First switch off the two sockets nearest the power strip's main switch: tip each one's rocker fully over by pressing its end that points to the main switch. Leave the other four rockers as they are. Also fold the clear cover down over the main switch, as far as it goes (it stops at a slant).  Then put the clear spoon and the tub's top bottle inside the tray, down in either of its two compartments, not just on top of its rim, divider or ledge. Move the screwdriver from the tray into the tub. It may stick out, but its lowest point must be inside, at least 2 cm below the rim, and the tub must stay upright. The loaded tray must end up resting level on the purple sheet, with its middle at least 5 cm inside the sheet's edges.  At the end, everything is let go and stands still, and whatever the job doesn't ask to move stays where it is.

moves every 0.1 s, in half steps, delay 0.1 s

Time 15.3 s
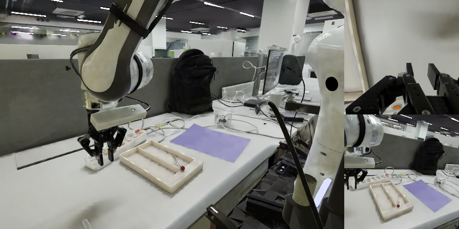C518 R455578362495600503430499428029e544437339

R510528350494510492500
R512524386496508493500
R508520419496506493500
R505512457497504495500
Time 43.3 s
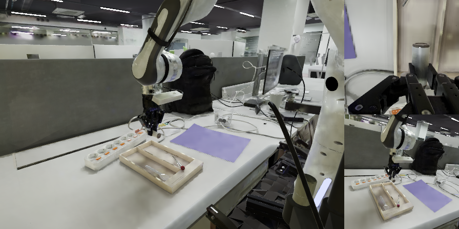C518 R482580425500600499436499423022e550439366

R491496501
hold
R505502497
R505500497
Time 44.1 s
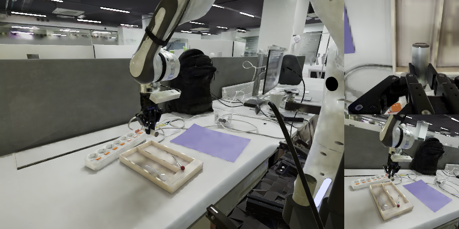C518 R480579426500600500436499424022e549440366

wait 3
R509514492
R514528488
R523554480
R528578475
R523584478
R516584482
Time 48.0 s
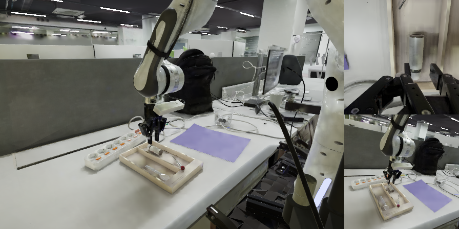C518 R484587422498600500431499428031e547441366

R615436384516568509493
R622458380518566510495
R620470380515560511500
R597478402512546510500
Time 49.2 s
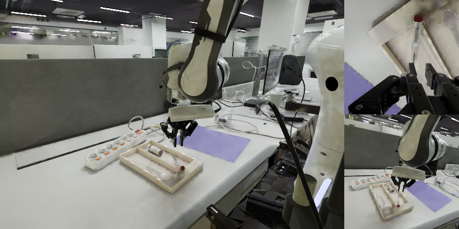C518 R509579398496599514404501472021e563425347

R502490494
R499494496
hold
hold
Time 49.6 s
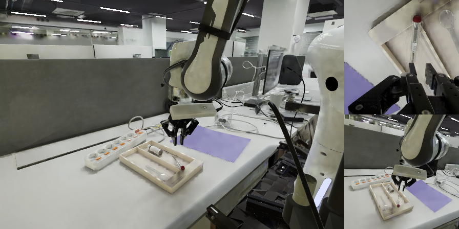C518 R509578397495599514404499472021e566424347

hold
R499504502
R501504502
R501504502
R501504502
R499504502
R499504502
R499504502
R499524502
R499546502
R499576502502498499500
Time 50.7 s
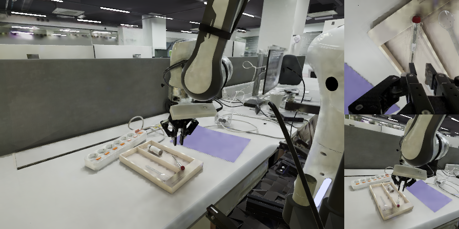C518 R509578397494599514404498472021e565425347

R501598504
R502596507
R497586510
R492572512
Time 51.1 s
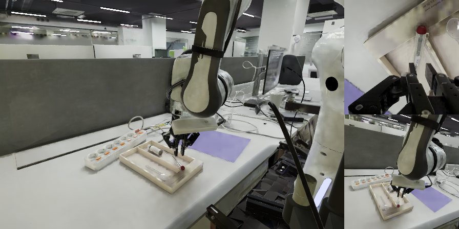C518 R511589396494599515404499472021e555430350

R486560512
R486542510
R487528509
R489516507
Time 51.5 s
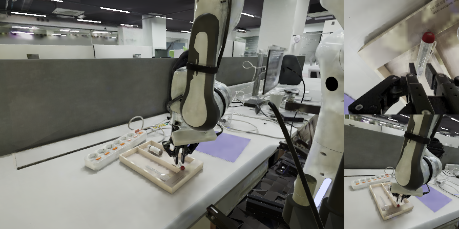C518 R511596396495599516404500471021e548436353

R490508505
R490506505
R490506505
R492506506
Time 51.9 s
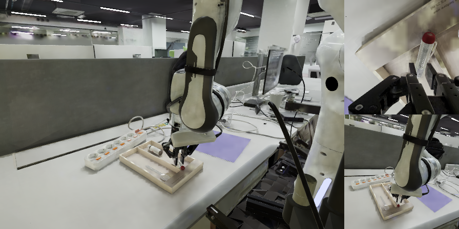C518 R510598397495599516404500471021e547437354

R495506503
R499504502498500499478
R501502498498500499478
R501500498499500498482
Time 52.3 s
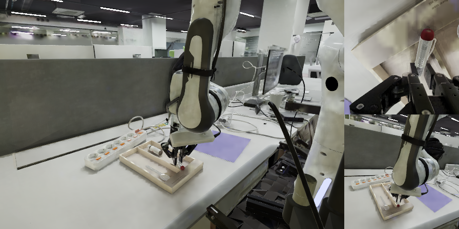C518 R509598397494599515404499471015e547438355

R501500498501500498487
R501500496501500498487
R503500497501500498487
hold
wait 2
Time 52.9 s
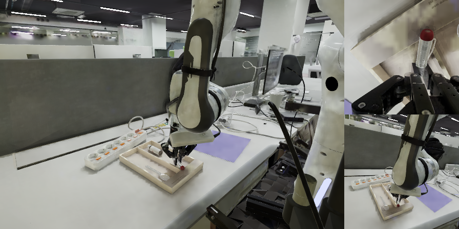C518 R509599397494599515404499471012e546438355

hold
hold
hold
hold
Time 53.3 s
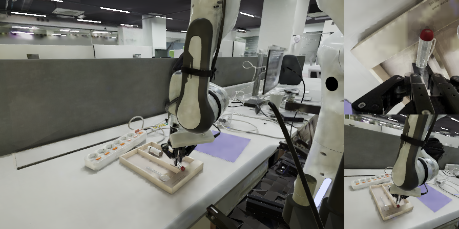C518 R509599397495599515404500471012e546438354

hold
hold
hold
R498478499
R498456499
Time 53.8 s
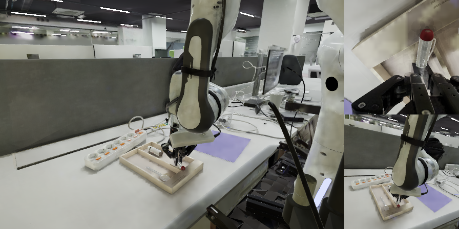C518 R509599397495599515404500471012e546437354

R498414499
R499374496
R514366510494506505490
R533376521490510505490
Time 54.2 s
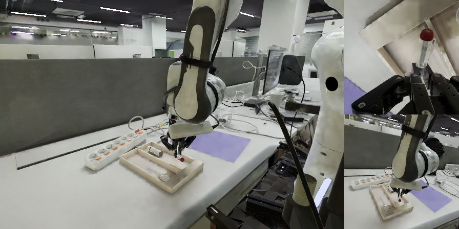C518 R509590401497598518404503472012e551433349

R564404557484516505490
R587428591484522505490
R598442618484524504490
R598448630484526504490
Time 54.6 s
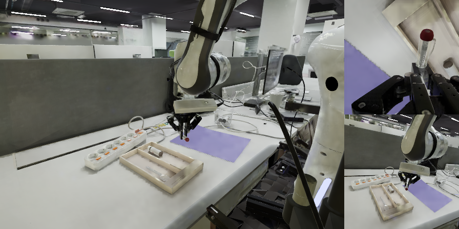C518 R517577411498599513402500482012e565425350

R590450638484524505490
R582452644486524506490
R580458648488522505490
R581466652489522503490
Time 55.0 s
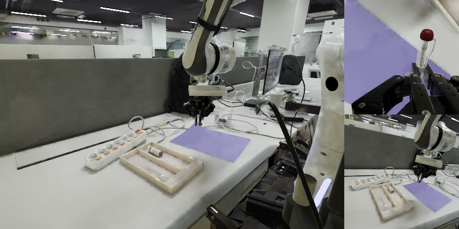C518 R532570432498600505400498497012e572424357

R586480656489522501490
R589492661490522499490
R590502665490520497490
R591510668489520495490
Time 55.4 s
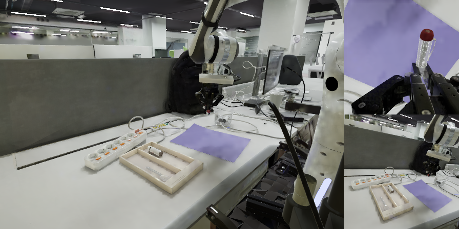C518 R546565453495600499401495511012e571426364

R589516669489518495490
R588522671489518495490
R588528671490518497490
R588534671490518497490e500610638
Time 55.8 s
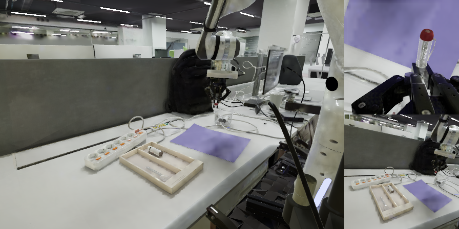C518 R560564475495600494403497522012e567435378

R584536664490516497490
R579536654490514499490
R560532625492512500490
R545530599494510500490
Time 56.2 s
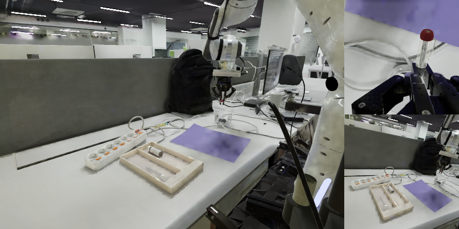C518 R573566496495599490405499531012e567447393

R524526566496506499490
R508520542
R503514526
R501510519
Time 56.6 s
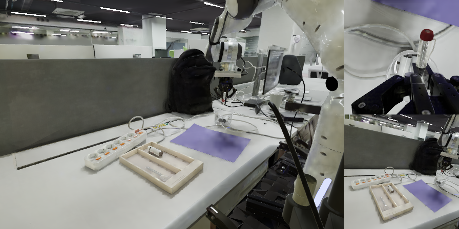C518 R577568504496599489405500532012e569455401

R504508514
R509508513
R510508509
R508506507
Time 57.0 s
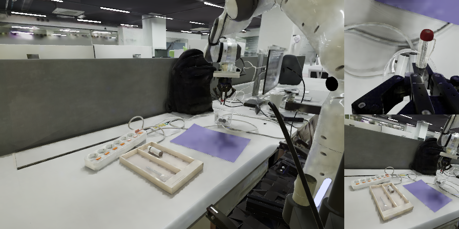C518 R576568505496599489406500533012e569457402

R505504504
hold
hold
hold
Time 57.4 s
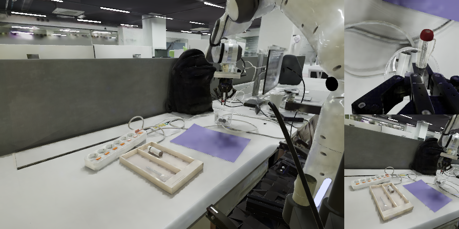C518 R577569506495599489406499534012e570457403

hold
R503498497
R503498497
R501498496
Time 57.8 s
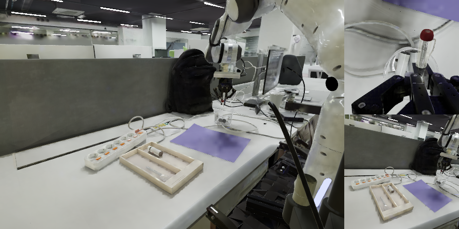C518 R577569506495599489406499534012e570458403

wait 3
R500518500
R503540505
R503566509
R505588516
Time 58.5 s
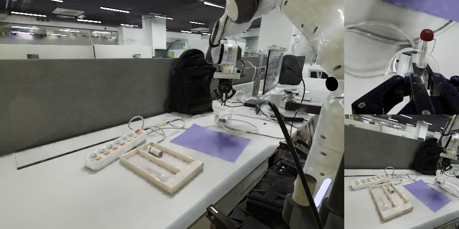C518 R577571506496599487406500534012e570459403

R505586525
R504578528505502504490
R503564530507502504490
R499554531507500504490
